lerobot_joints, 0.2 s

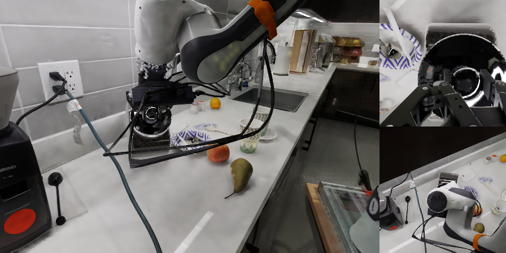R joints -3 9 3 -120 -41 138 86, 630 -76 178, 27 -43 -86, 84 54 -1, 42. Camera 363 493 413, 23 -89 -40, -96 -27 3
{"j1.pos": -3.0, "j2.pos": 8.9, "j3.pos": 2.7, "j4.pos": -120.0, "j5.pos": -40.8, "j6.pos": 138.3, "j7.pos": 86.3, "grip.pos": 48}

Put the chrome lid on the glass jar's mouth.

{"j1.pos": -1.7, "j2.pos": 10.5, "j3.pos": 1.5, "j4.pos": -120.7, "j5.pos": -49.1, "j6.pos": 140.3, "j7.pos": 94.1, "grip.pos": 1}
